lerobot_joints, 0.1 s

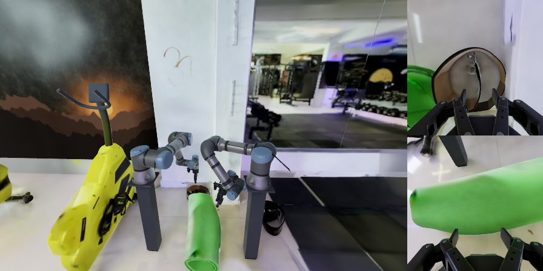R joints -30 -184 -128 57 112 -27, 191 -120 293, -20 39 -90, 98 4 -20, 88. L joints -101 -181 -62 -31 89 -103, 642 123 192, -8 0 -100, 100 3 -8, 59. Camera -870 -110 1289, 94 8 -33, 8 -100 -1
{"right_j1.pos": -29.9, "right_j2.pos": -183.7, "right_j3.pos": -127.9, "right_j4.pos": 56.7, "right_j5.pos": 111.6, "right_j6.pos": -27.3, "right_grip.pos": 100, "left_j1.pos": -100.9, "left_j2.pos": -181.4, "left_j3.pos": -61.8, "left_j4.pos": -31.0, "left_j5.pos": 89.1, "left_j6.pos": -103.1, "left_grip.pos": 68}

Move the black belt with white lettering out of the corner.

{"right_j1.pos": -30.3, "right_j2.pos": -190.6, "right_j3.pos": -123.6, "right_j4.pos": 62.5, "right_j5.pos": 113.6, "right_j6.pos": -29.2, "right_grip.pos": 100, "left_j1.pos": -101.7, "left_j2.pos": -187.1, "left_j3.pos": -54.1, "left_j4.pos": -31.6, "left_j5.pos": 89.2, "left_j6.pos": -108.0, "left_grip.pos": 68}
